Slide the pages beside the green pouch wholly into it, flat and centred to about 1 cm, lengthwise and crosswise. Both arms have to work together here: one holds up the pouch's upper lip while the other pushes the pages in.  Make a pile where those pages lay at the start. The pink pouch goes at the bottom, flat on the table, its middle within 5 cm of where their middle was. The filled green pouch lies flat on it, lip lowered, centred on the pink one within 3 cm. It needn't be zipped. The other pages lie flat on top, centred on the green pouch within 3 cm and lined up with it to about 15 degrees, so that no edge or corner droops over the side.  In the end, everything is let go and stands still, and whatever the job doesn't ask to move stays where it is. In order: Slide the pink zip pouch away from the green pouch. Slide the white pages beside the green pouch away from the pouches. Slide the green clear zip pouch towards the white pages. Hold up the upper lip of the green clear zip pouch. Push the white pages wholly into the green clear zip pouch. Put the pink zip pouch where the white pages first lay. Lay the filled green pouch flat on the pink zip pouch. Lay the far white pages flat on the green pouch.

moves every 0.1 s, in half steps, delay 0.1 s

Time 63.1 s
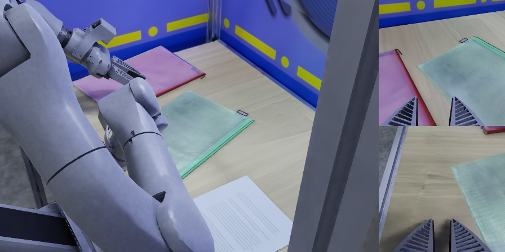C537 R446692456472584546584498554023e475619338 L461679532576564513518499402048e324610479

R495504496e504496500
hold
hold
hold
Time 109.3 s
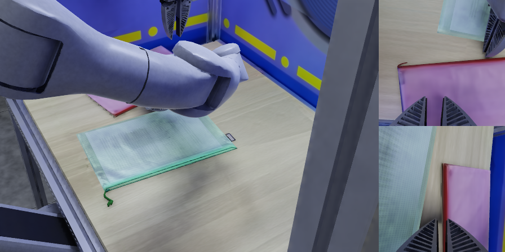C537 R461691528450564558456424547011e487606407 L481655559490599509420497440022e420521533

R496506498
R496508500
R495508502
R495506502
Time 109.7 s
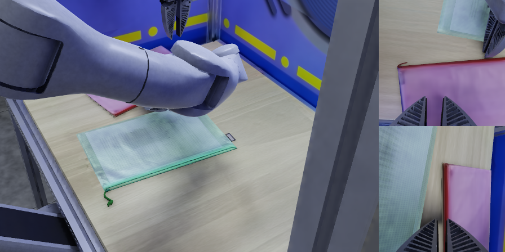C537 R460692528450564558456424547011e486606407 L481655559490599509420497440022e420521533

R494506499
R494506499
R496508500
R497508501
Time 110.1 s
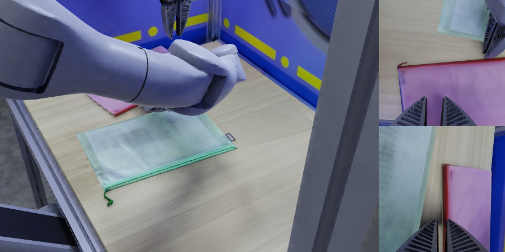C537 R460693529450564557456424547011e485606408 L481655559490599509420497440022e420521533

R496506500
R495506502
R496508500
R496508500
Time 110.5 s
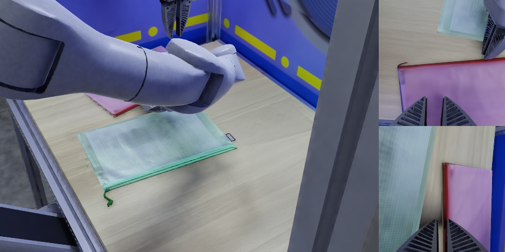C537 R459693530450564558457423547011e484606410 L481655559490599509420497440022e420521533

R496508500
R500500500
R500500500
hold
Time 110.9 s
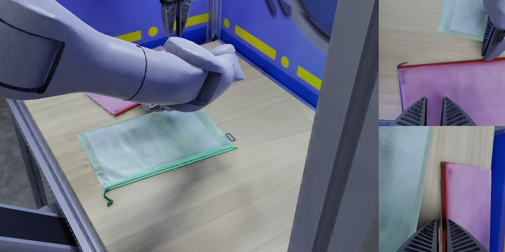C537 R459693530449564558457423547011e484606410 L481655559490599509420497440022e420521533

R501498498
R502498496
R505496498
R509496500
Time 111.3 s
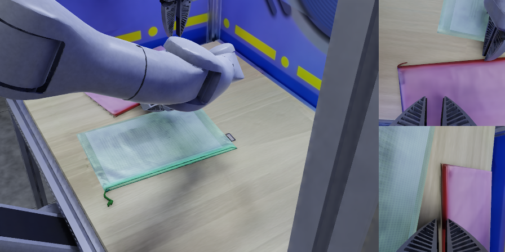C537 R458693530449564557456423547011e483606411 L481655559490599509420497440022e420521533

R505496504
R503496508
R497494514
R492494516
R489496517
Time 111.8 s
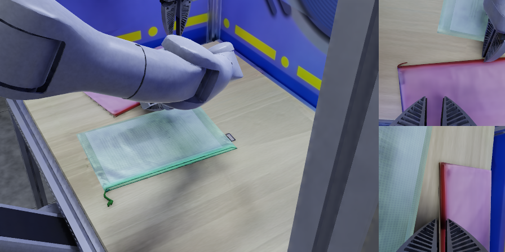C537 R457693531449565557456424547011e482606412 L481655559490599509420497440022e420521533

R489496517
R492498512
R495502506
R497504501502500501490
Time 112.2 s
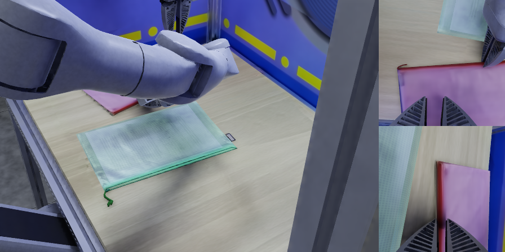C537 R456693534450564557456424548011e480606414 L481655559490599509420497440022e420521533

R499504497502500501490
R502506496
R505506498
R505494498
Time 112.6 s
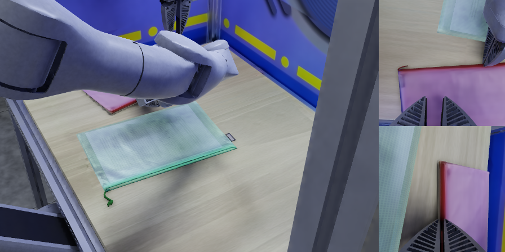C537 R456693534449564558457423547002e480606414 L481655559490599509420497440022e420521533

R504482495
R510460498
R516446499
R518464500
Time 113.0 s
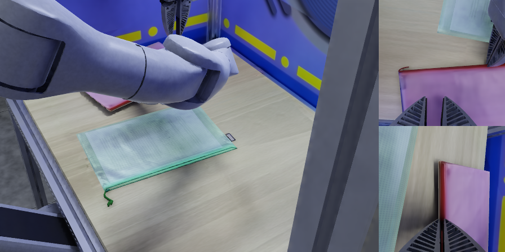C537 R455688533448564557457423547002e484606411 L481655560490599509420497440022e420521533

R515488501
R512496503
R509494504
R509494504
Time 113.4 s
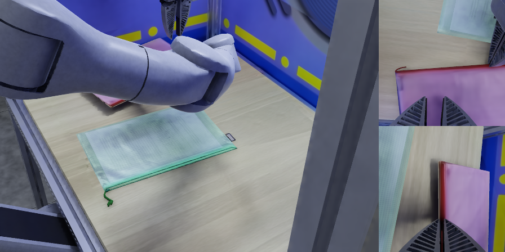C537 R456686532449564557457423547002e486605409 L481655560490599509420497440022e420521533

R509494504
R507496504
R503498504
hold
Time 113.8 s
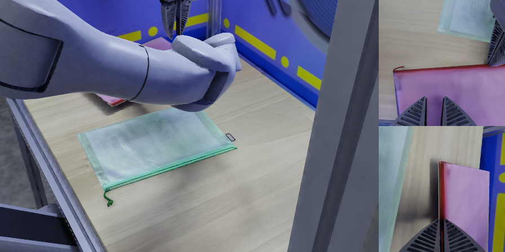C537 R457685533449564558457423547002e487605409 L481655560490599509420497440022e420521533

hold
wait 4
R507500486
R514500471500504500499
R531502451498506499499
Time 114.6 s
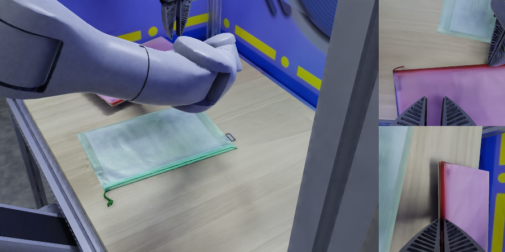C537 R458684531450564558457423547002e489605405 L481655560490599509420497440022e420521533

R536506435497508501499
R535508437497508501499
R534508436500506500499
R535506433500506500499
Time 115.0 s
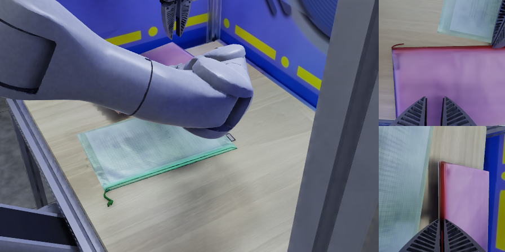C537 R464684520452564560459423549002e495607391 L481655560490599509420497440022e420521533

R540506428498508499499
R528508452498506499499
R526506451499506502499e501510449
R529504441499506502499e500510437
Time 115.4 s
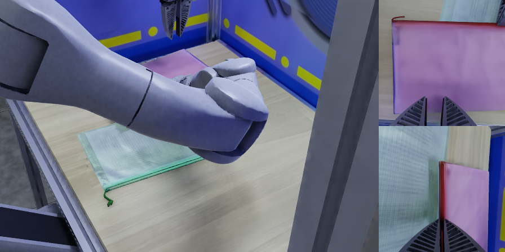C537 R470684511455564562461423550002e498607380 L481655560490599509420497440022e420521533

R532514422497506501499
R520512445
R523508449498504499499
R527504440498504499499
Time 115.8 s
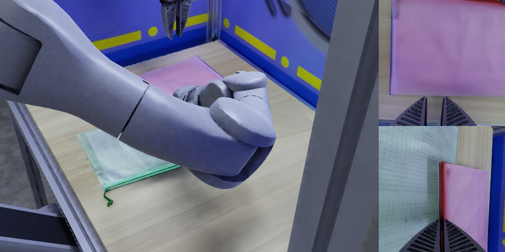C537 R475684500457564564463423552002e498607369 L481655560490599509420497440022e420521533

R535506428498506499499
R522506451
R520506450500504500499
R526504439500506500499
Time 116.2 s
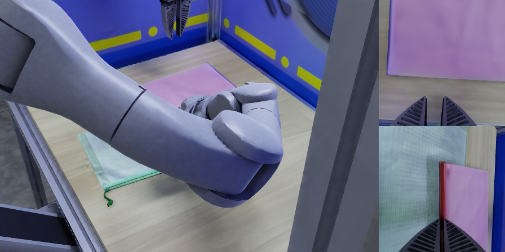C537 R481684490460564565465423554002e498605359 L481655560490599509420497440022e420521533

R533508425497506501499
R521506448
R520506450498504499499e485500462
R525502441500504500499e480498450
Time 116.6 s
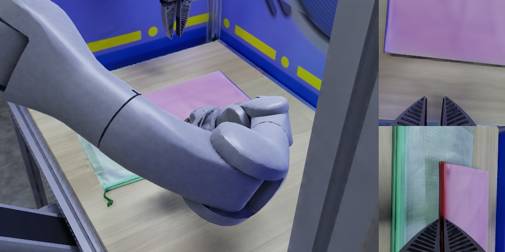C537 R487683480462564567467423555002e497603350 L481655560490599509420497440022e420521533

R525512421497506501499
R516510445
R518508449498504499499
R524504438500504500499
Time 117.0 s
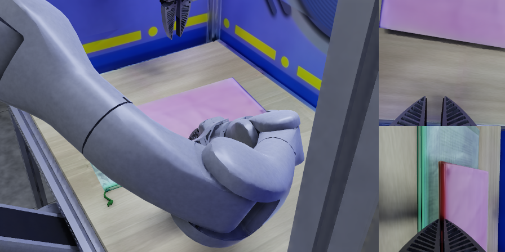C537 R493684470465564568469424556002e495601341 L481655560490599509420497440022e420521533

R532506426497506501499
R519508447
R518506449498502499499
R524504438500504500499
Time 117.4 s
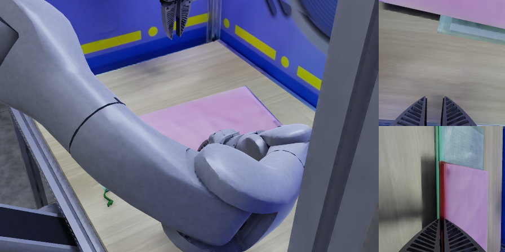C537 R499683459467564569471424557002e492598334 L481655560490599509420497440022e420521533

R532506426499506502499
R519508447
R519508447497504501499
R525504436498504499499
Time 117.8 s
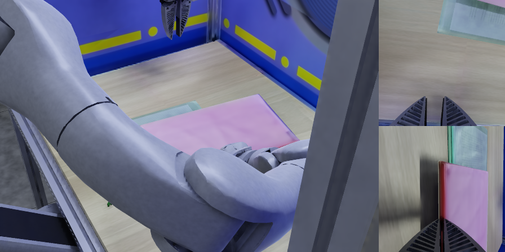C537 R504683450469564570473423558002e490595329 L481655560490599509420497440022e420521533

R533506425498506499499e477492469
R520506450e483500480
R507518441496504505499
R519510434496504503499
